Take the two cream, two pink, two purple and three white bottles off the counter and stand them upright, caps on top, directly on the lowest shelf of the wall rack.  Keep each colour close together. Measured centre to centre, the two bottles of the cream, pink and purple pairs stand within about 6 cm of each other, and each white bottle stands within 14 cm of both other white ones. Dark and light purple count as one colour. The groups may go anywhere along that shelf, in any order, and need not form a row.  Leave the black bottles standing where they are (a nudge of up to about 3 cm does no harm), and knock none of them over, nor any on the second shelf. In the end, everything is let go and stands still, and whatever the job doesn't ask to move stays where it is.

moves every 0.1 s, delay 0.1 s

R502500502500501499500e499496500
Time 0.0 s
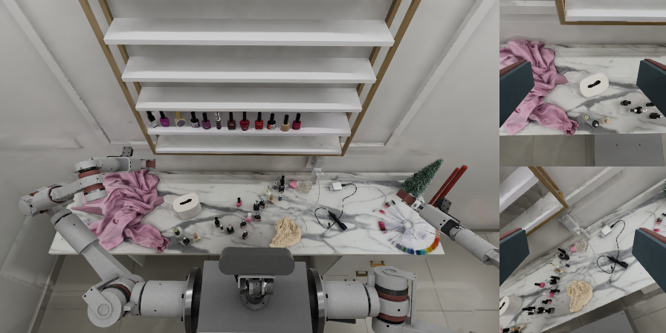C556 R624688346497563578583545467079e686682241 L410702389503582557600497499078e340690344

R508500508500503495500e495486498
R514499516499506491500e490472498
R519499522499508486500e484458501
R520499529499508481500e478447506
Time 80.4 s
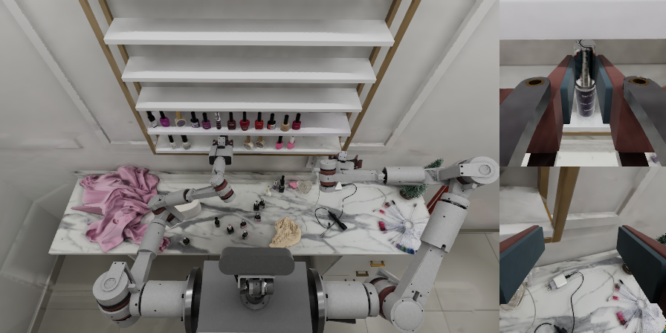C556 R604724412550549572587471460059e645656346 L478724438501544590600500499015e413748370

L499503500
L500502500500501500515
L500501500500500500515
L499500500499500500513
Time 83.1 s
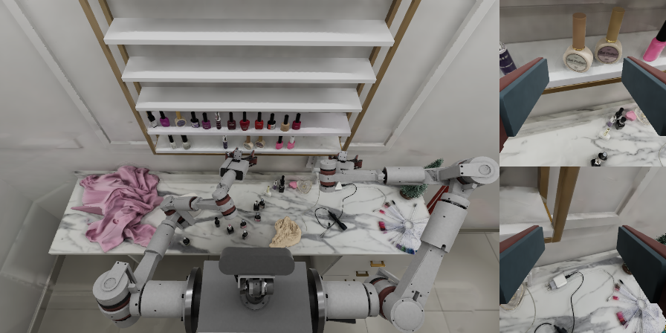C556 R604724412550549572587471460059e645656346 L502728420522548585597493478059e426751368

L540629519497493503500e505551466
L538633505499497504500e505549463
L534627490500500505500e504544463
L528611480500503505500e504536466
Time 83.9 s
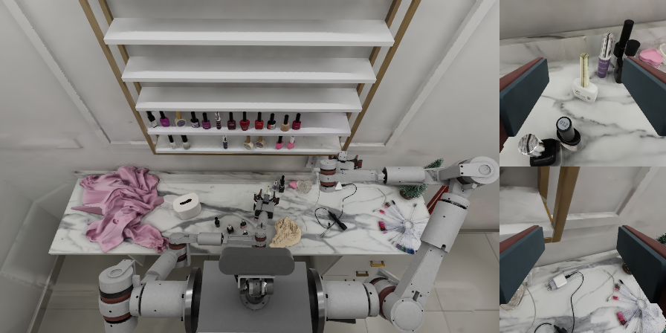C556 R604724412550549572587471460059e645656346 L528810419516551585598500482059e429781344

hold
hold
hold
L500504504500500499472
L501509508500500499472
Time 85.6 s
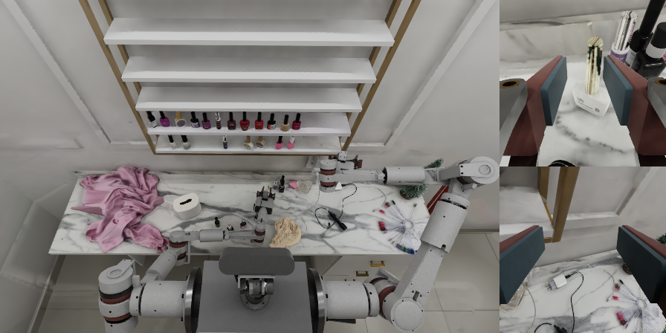C556 R604724412550549572587471460059e645656346 L528823430515550585598500482031e429779346

L500503502500500500469
L500500500500500500469
L500500500500500500481
L500500500500500500490
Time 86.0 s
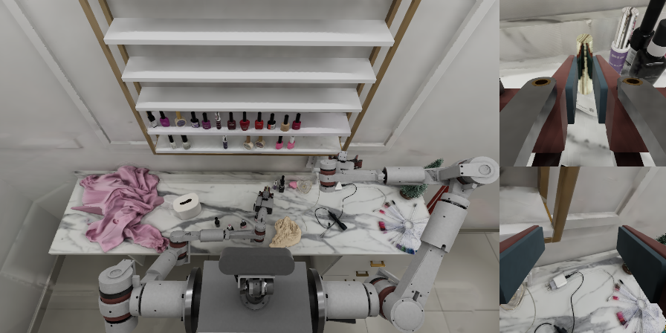C556 R604724412550549572587471460059e645656346 L528824430515550585598500482011e430779346

L500500500500500500490
L500500500500500500490
L500493500
L500486500
L501472500
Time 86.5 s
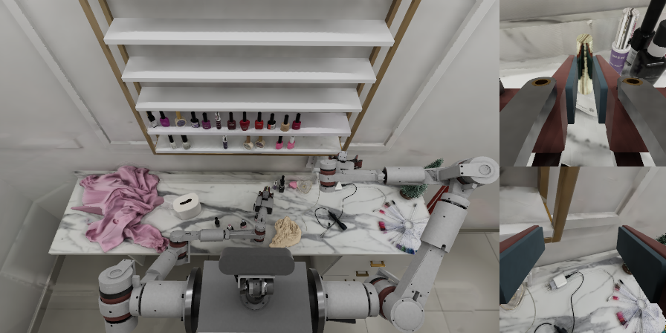C556 R604724412550549572587471460059e645656346 L528822430515551585598500482011e430779347

L500461501
L501453501
L501450500e501480518
L502457500e501481517
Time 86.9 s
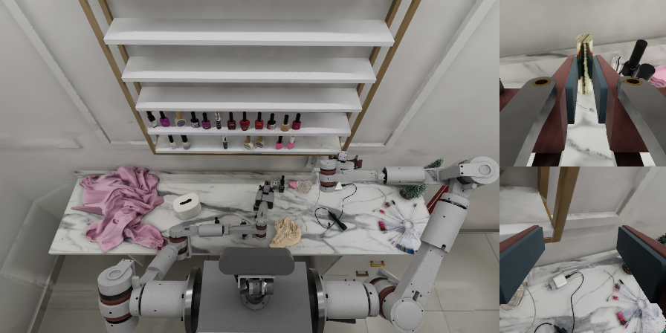C556 R604724412550549572587471460059e645656346 L528806430515551585598500483011e430775351

L501464502
L501481501
L501494500
hold
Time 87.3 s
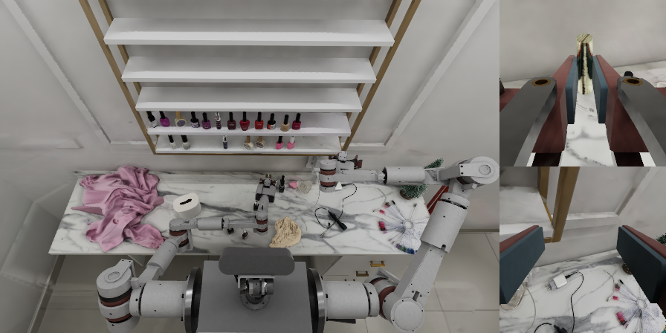C556 R604724412550549572587471460059e645656346 L528794431515550585598500483011e430769355

hold
L487489497500499500490
L476479494
L467471493500498499490
L460466493500497500490
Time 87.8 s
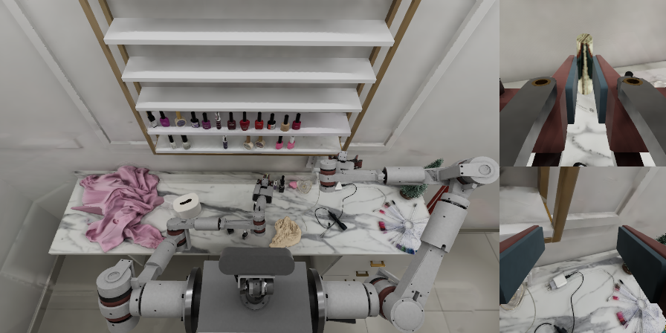C556 R604724412550549572587471460059e645656346 L523788428515551585599499483011e426769356

L460464492501497500490
L460463493
L459464494500498500490
L458463495500497499490
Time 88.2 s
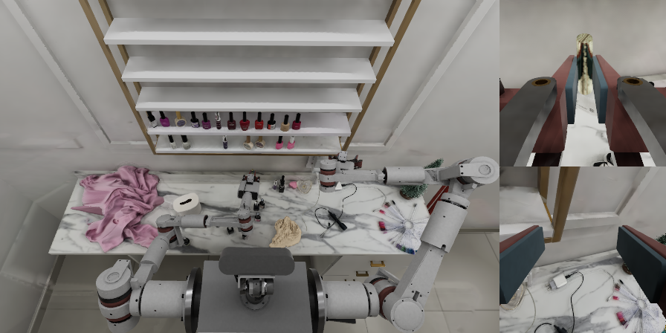C556 R604724412550549572587471460059e645656346 L506773425511550586599500487011e417767359

L459463496500497499490
L459463496500497500490
L459463497
L459463498501498500490
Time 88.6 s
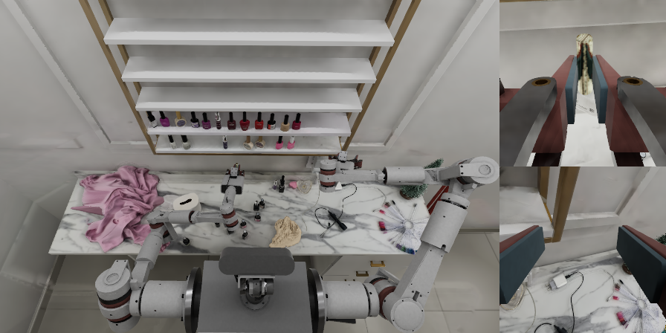C556 R604724412550549572587471460059e645656346 L488758423508551586600500491011e408763362

L458462499501497500490
L459462499501497499490
L459462500500497499490e489492504
L458462501500497500490e491491504
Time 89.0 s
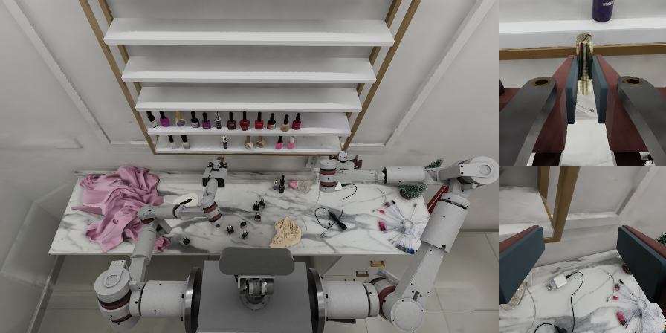C556 R604724412550549572587471460059e645656346 L470743423504550586600500495011e401757365

L459463502
L459463502501498499490
L467470502501497499490
L476478502e498492504
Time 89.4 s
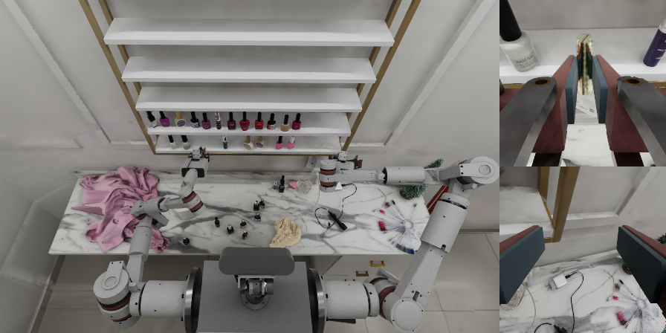C556 R604724412550549572587471460059e645656346 L453728424501551586600499499011e396752367

L488488501e502499501
L497497501
hold
hold
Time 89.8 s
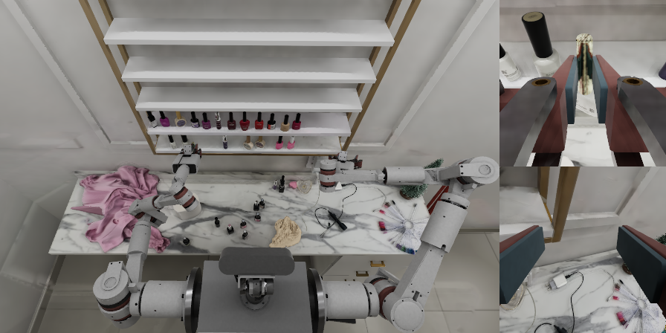C556 R604724412550549572587471460059e645656346 L448724425500550587600500500011e394751368

hold
L501500505
L502499511500499501490
L502500514
L502500513
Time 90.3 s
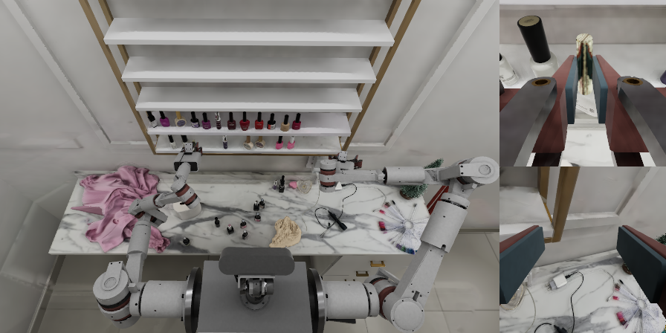C556 R604724412550549572587471460059e645656346 L448724428499550587600500501011e395750368

L501500513e505504499
L500501514e505505499
L500501514
L499502514
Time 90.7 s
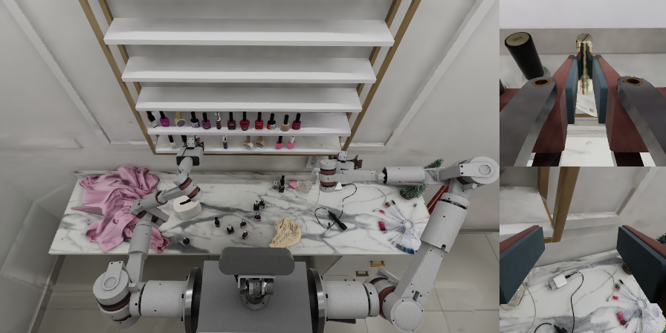C556 R604724412550549572587471460059e645656346 L449723434499550587600500500011e396751368

L500502514
L500501512
L499504507
L499506503
